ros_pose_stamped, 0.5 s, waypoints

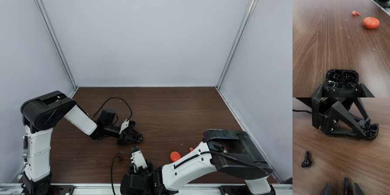R 126 50 19, 79 35 -50, 40 -92 -2, 32. L 258 59 21, -4 -92 -40, -100 4 1, 50. Camera -173 -3 655, 77 1 -64, 0 -100 -1
right_pose: {position: {x: 0.1260, y: 0.0497, z: 0.0195}, orientation: {x: -0.849, y: -0.172, z: -0.488, w: 0.109}}
right_gripper: {position: 0.0319}
left_pose: {position: {x: 0.2578, y: 0.0587, z: 0.0205}, orientation: {x: 0.581, y: -0.602, z: 0.378, w: 0.397}}
left_gripper: {position: 0.0498}

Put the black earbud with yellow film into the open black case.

right_pose: {position: {x: 0.1211, y: 0.0387, z: 0.0143}, orientation: {x: -0.852, y: -0.166, z: -0.488, w: 0.090}}
right_gripper: {position: 0.0092}
left_pose: {position: {x: 0.2577, y: 0.0599, z: 0.0364}, orientation: {x: 0.569, y: -0.604, z: 0.395, w: 0.395}}
left_gripper: {position: 0.0384}
